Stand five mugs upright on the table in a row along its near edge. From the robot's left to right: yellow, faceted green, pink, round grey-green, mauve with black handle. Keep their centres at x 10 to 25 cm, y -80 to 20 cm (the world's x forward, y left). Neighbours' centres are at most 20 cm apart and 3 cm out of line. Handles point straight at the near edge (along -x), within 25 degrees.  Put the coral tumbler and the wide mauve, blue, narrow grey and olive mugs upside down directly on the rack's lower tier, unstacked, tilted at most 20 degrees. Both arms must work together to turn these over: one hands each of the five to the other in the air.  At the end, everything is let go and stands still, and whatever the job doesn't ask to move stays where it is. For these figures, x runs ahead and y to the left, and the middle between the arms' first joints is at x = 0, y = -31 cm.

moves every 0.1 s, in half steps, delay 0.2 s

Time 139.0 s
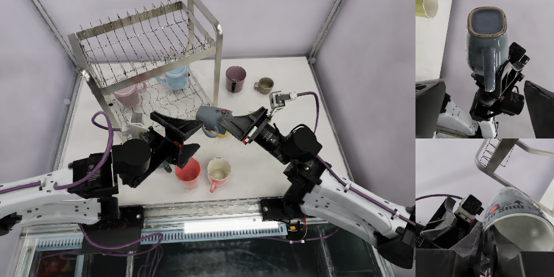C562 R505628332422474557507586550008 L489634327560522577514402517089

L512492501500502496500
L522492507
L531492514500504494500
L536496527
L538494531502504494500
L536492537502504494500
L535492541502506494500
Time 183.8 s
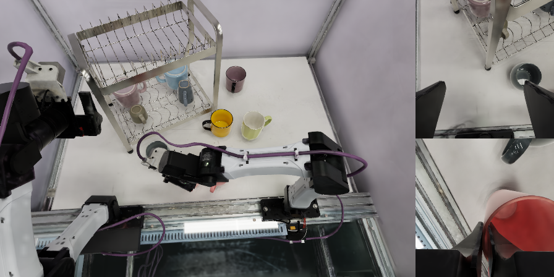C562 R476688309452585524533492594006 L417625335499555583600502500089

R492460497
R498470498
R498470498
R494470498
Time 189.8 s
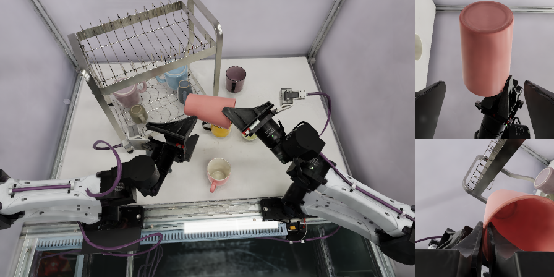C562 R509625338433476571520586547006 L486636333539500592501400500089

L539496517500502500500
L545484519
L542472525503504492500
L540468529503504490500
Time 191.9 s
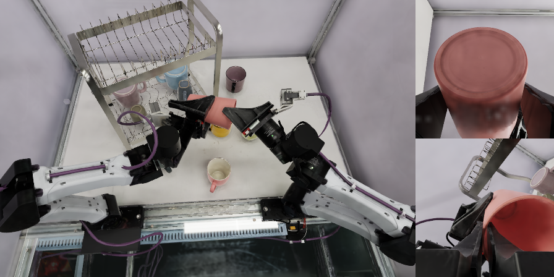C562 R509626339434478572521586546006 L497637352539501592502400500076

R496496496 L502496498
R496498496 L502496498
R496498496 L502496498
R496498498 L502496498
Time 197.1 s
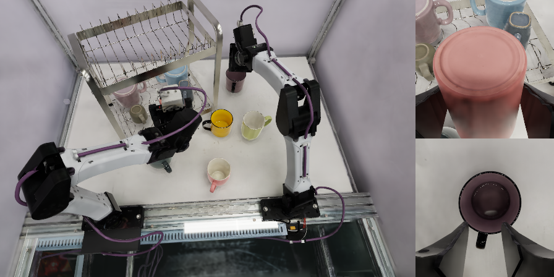C562 R526682429496571570600504501038 L466664368475527593597502525076

R520502497501506492500
R512500501
R506500500 L504496500
L504496500
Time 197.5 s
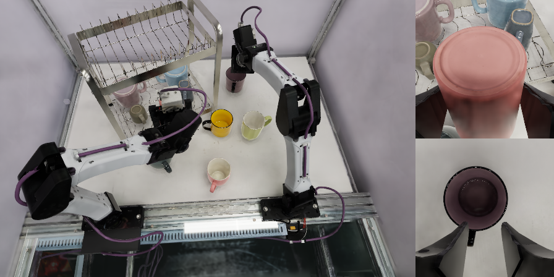C562 R529683429503572569600498498038 L465665368475527593597503525076

L504496500
L504496500
R504504506 L502492506504498496490
R507506513498496502500 L501488510508498497490
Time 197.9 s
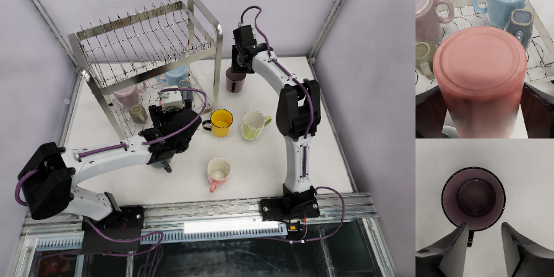C562 R530683429504572569600497497038 L465665368475527593597503525076

R516510531500496502500 L499486518512496499490
R521514550502494504500 L492488526516492501490
R522528560504494504500 L486490531518490503490
R518538559504494504500 L482492535520486505490
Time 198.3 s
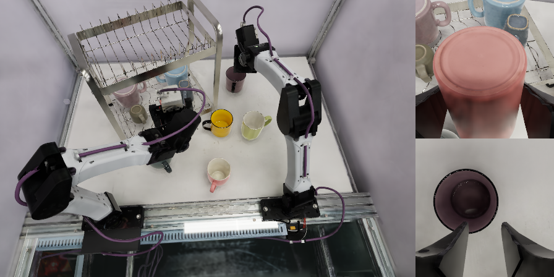C562 R533683430505572569600496496038 L466664369476525594597500525076

R507544549506496506500 L482496533520486505490
R493544542510496507500 L482494533520488505490
R482542531510496507500 L484492531520488503490
R481552521508494507500 L484490529520488503490
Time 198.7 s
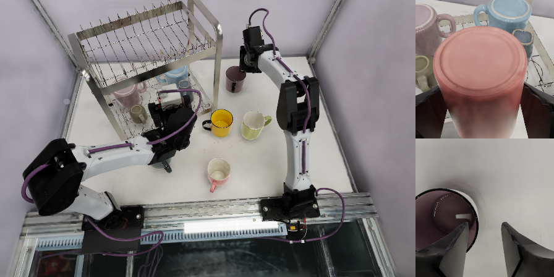C562 R539691436507573568600495495038 L464664373471516594596499529076

R483556511502494506500 L484490527520490503490
R483558507500494504500 L484494527518490503490
R484546503498496504500 L482496527518492503490
R486534503498496504500 L484496529518492503490
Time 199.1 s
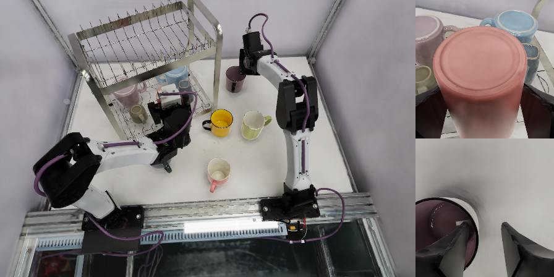C562 R539696438506571570600496495038 L461664377466508594594498534076

R486524503498496504500 L480508531514492505490
R484520503500496504500 L478516535512490505490
R486520503500496504462 L473536536504490504490
R486520503500496504462 L473552536496490504490
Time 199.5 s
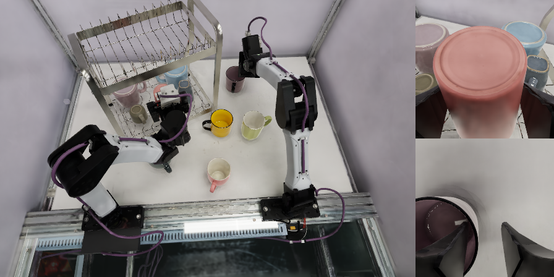C562 R539698438506572570600496495038 L458665381461501592592498539076

R486520501498496504476 L480556531488490501490
R490522497496496502494 L486556527482492501490
R490512493494496502494 L496546522482496497490
R493504491492496501494 L505540520484498495490
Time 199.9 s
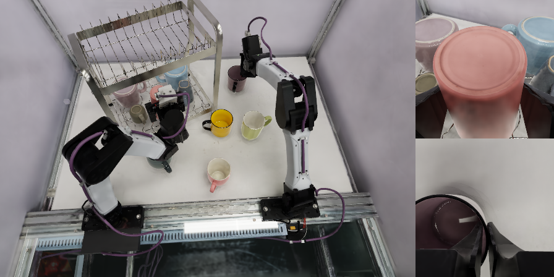C562 R539698438505571570600497496007 L452672385454502589589501546076

R493482491492496501494 L507538515488500495490
R493462489492496501494 L511536513490500493490
R490446493494498502494 L511530513494502496490
R490432501 L511522515
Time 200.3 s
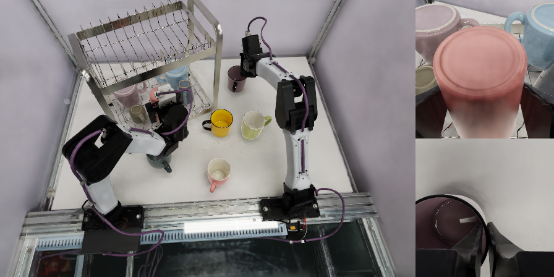C562 R539698438505572569600497496007 L451677387451508587587502549076

R487430511508498505494 L509516513
R487432519514498507494 L509512513
R487442517514498507494 L509508511
R487444517514498507494 L509506511
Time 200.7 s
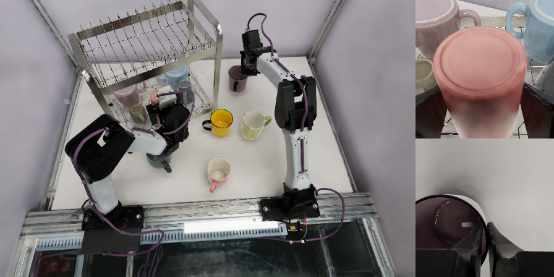C562 R539696436506576565600495496007 L451680387451509587587503549076

R487444517514498507494 L509506511
R487444517514498507494 L509506511
R487444517514498507494 L509506511
R487444517514498507494 L509504511
R487446517514498507494 L507500509
R489450515512498505494 L506498506
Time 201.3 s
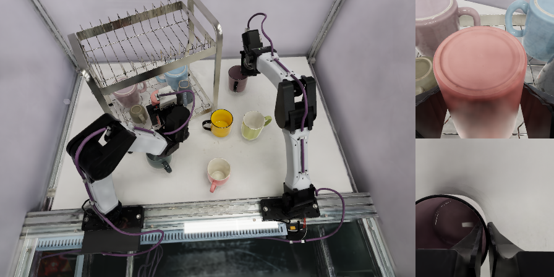C562 R539695436506576565600495496007 L451681387451510587587503549076

R491462509510498503494
R496472506506500502494
R500480502
R500482502
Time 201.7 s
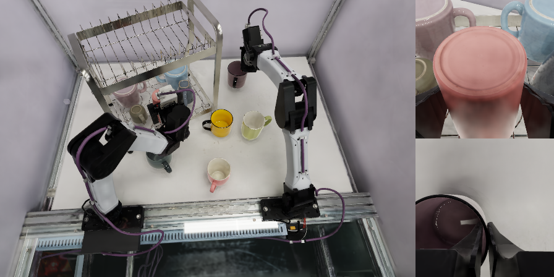C562 R538691438504573568600497497007 L452681388452510587588501548076

R500484500
R500486498
R500488498
R500492498
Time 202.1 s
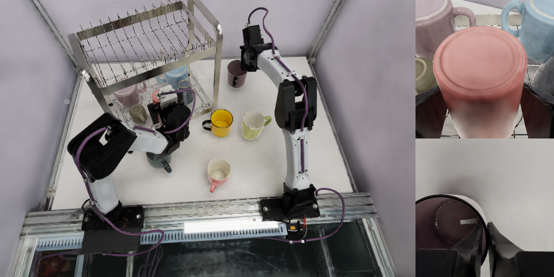C562 R538690438504573568600497497007 L452681388452510587588502548076

hold
R502506498
R502510498
R502510500
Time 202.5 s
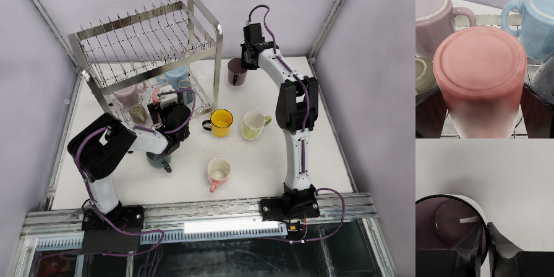C562 R538688439504572570600498497007 L452681388452510587588502548076

R500508500
R500508498
R500508500
R500508500
R500508500
R509502487496494500494 L500500500
R518496475494490500494 L500502502
R540478445490482501494 L500506502
R566458420488478501494 L500510502
R596434392490478501494 L500512500
R609418379494476502494 L500510500
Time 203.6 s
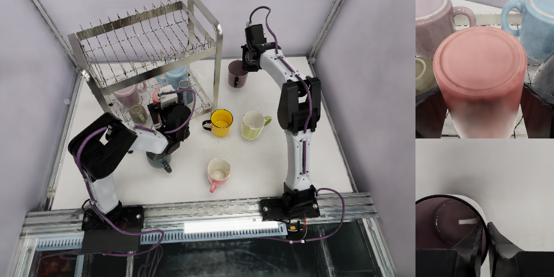C562 R540688434500574567600499501007 L452682388452511587588503548076

R608424363496478502494 L500508498500500500516
R600440353496478502494 L498508498500500500516
R589466344496480502494 L498508494498498502514
R583488339494480502494 L497508490
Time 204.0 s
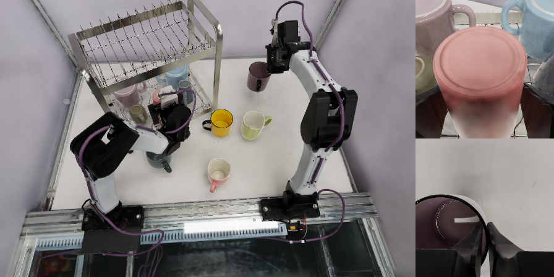C562 R559672417496574567600500505007 L452683389452510587588502548082

R576512335494482500494 L501500482
R570526334496484498494 L504496472498496502500
R555552337498482498494 L511484459
R545570343498482496494 L518472449498498502500
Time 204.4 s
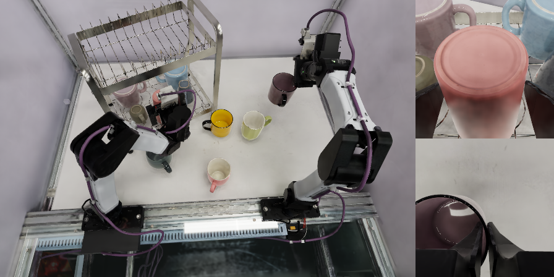C562 R575664392495572570600500507007 L452683388451511587587503549090

R526598357496478498494 L524454442500502502500
R513618369496476498494 L522446439500504502500
R499630398494476502494 L524448438498510504500
R491630421496478504494 L528452438494514506500
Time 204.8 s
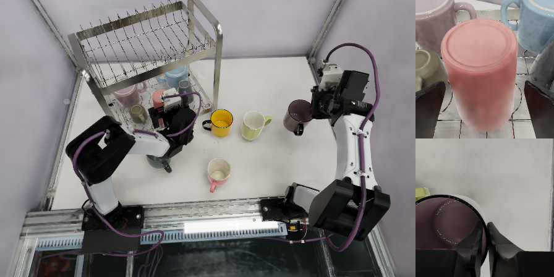C562 R585670366498570572600495507007 L455680383452511587588504548090

R487606459496480504494 L530460440488520503500
R487586481498484504494 L528466444484522503500
R488560497498488506494 L521474451480522499500
R490546501500490506494 L519482457478524496500
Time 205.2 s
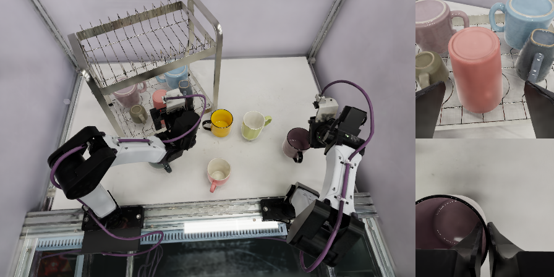C562 R586687351496572569599495511007 L461671376459512591591504541090

R488536501497492508494 L503488452474522496500
R486532499495492510494 L492490443472520496500
R484530499495492510494 L473474428472518496500
R484530497495492510494 L460458415474516496500
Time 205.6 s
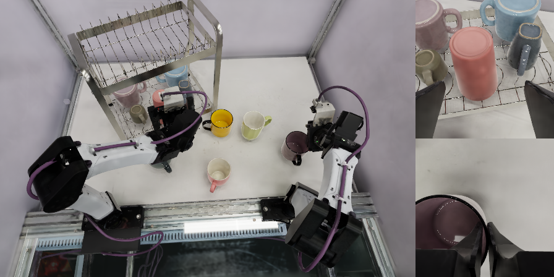C562 R587690351496572570599494512007 L463666371468520593595503532090

R486530499495492510494 L440442406472518496500
R486530501495492508494 L426432403470518498500
R486536501495492508494 L411432402462524499500
R488538501495492508494 L402436403456528501500
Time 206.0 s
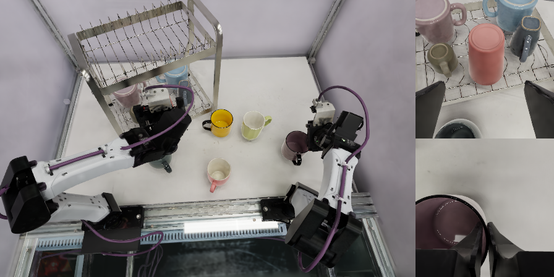C562 R586690351496571570599494512007 L457655361477530593597500525090

R490542501498492506494 L392450404450530501500
R490544501498494506494 L386460404448530502500
R490544499496494506494 L398474407452532505500
R490540497495494508494 L414482412457532507500
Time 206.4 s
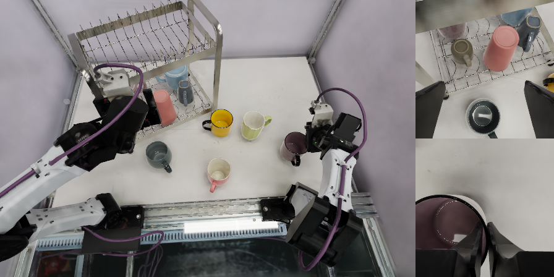C562 R586693351495571570599495513007 L442638350488542590598492517090

R490532497493494508494 L433490423465532510500
R488530495493494508494 L446492438473530510500
R486528493493496508532 L455492453483528513500
R487526491493496508532 L460490465489524513500
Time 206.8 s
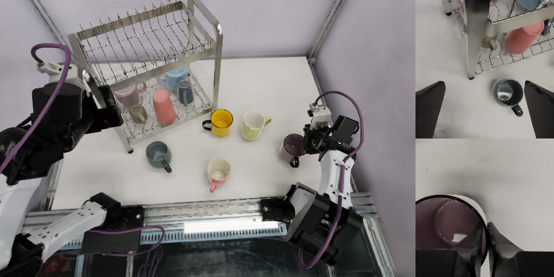C562 R586696351494571570599495513007 L424629340492553584599492514090

R485522489491496509528 L471490478495522514500
R483520481485496511500 L479486487499518512500
R482504477483496511500 L492492493501516510500
R482486475481496511500 L498496496502512506500
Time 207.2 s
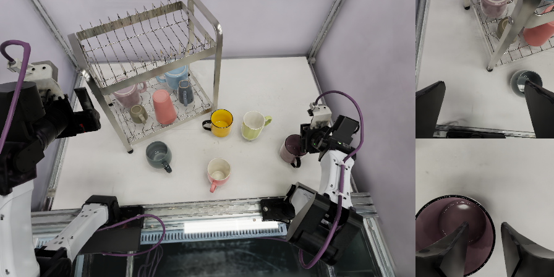C562 R586695352494570571599495514038 L413626335488556582599498515090

R479460483480486505500 L504500498500510504500
R475448488478478500500 L506500498500508502500
R456452501470456496500 L508500499502506502500
R441466508461438491500 L508500499502506500500
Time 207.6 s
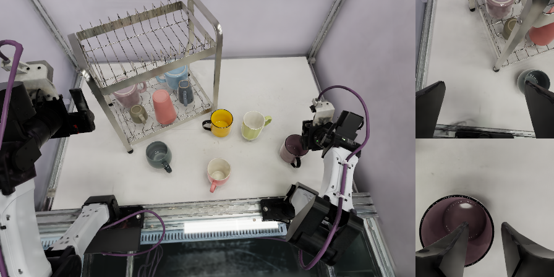C562 R586688352493570571599495516038 L411625335488555582599502514090

R420482523451418485500 L508500499502506500500
R408496530447406480500 L508500501
R394504531448396474500 L508500501
R390508525452394473500 L506502502
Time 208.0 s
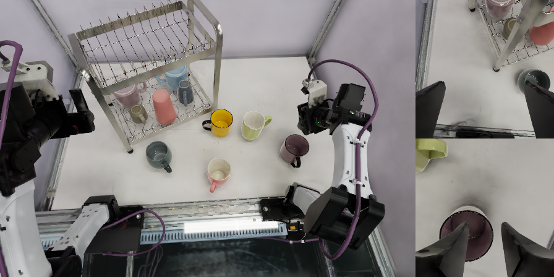C562 R577675360477576561588490545038 L411624334488555583599502513090

R385514516456394471500 L504502502
R383524510458396471500 L502502502
R398536495462412473500 L502502502
R417538484466426476500 L500504504
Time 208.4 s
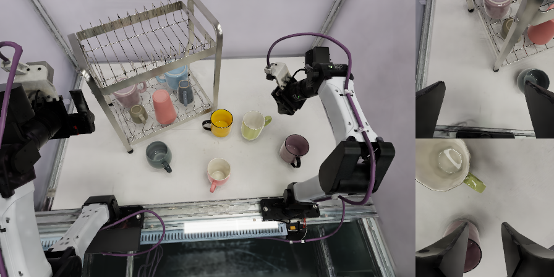C562 R558670372461586534551489585038 L412624334489555583599502512090

R452536475471452482500 L500504504
R476530474475470486500 L500504504
R496530472479486489500 L500500502
R506532472479492491500 L498498502
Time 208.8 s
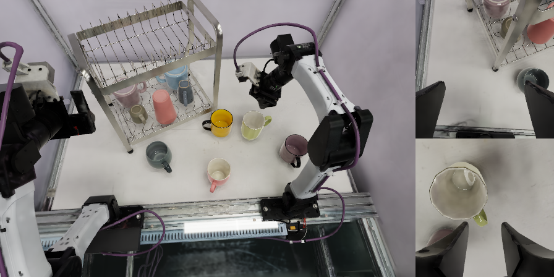C562 R543671377460590515518492598038 L412625334490555583599502511090

R508532472479494491500
R508532472479494491500
R508532472479494491500
R506532472479494491500
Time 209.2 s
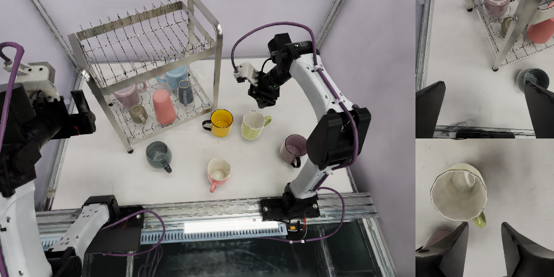C562 R543671377460591514516492598038 L412625334490555583599502511090

R506530474481496491500
R505518478486496493500
R503506486492498495500
R503500492
